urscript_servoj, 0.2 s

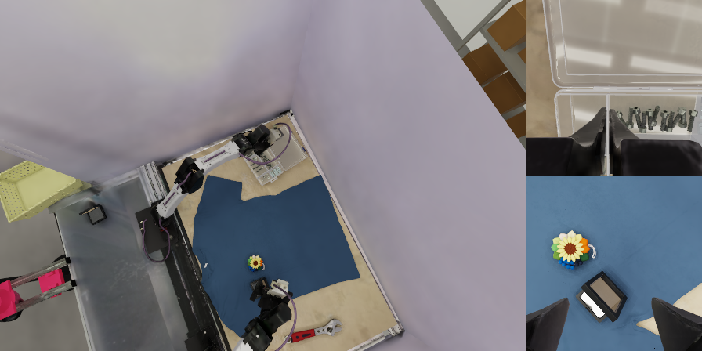R joints 15 85 66 -36 -23 -22, 330 -159 140, 39 51 -77, 73 -68 -9, 89. L joints 13 140 122 -38 2 3, 568 424 40, 54 8 -84, 14 -99 0, 2. Camera 385 24 1313, 10 21 -97, 91 -41 0
servoj([0.2640, 1.4874, 1.1493, -0.6309, -0.4038, -0.3898]) # right
rq_move(0) # right
servoj([0.2235, 2.4421, 2.1211, -0.6584, 0.0378, 0.0582]) # left
rq_move(250) # left

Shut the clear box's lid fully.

servoj([0.2077, 2.3928, 2.0366, -0.6226, 0.0250, 0.0410]) # left
rq_move(255) # left
